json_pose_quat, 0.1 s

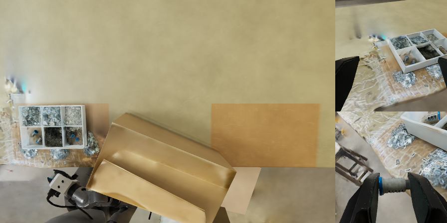R 189 70 67, 35 86 -37, 76 -50 -42, 29. L 164 278 227, 89 -36 -28, -36 -93 2, 82. Camera 523 -384 950, -11 4 -99, 0 -100 -4
{"right": {"position": [0.189, 0.070, 0.067], "rotation": [0.411, -0.778, -0.287, -0.379], "gripper": 0.029}, "left": {"position": [0.164, 0.278, 0.227], "rotation": [0.118, 0.786, -0.143, 0.590], "gripper": 0.082}}

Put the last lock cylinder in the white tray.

{"right": {"position": [0.223, 0.130, 0.073], "rotation": [0.335, -0.803, -0.315, -0.379], "gripper": 0.000}}
